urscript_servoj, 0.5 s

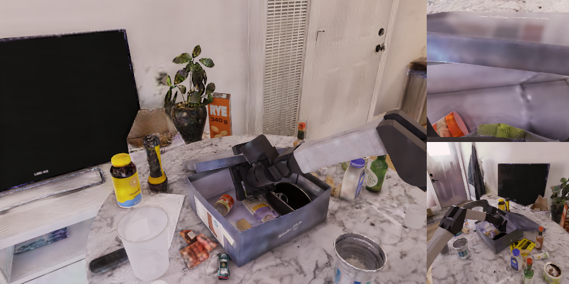R joints 8 153 120 -10 21 18, 640 47 40, 73 -25 -64, -32 -95 0, 63. Camera 181 599 586, 66 -60 -45, -69 -72 -4
servoj([0.1466, 2.6776, 2.1014, -0.1732, 0.3610, 0.3171])
rq_move(38)

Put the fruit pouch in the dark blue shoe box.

servoj([0.1427, 2.6887, 2.0922, -0.1477, 0.3696, 0.3148])
rq_move(0)
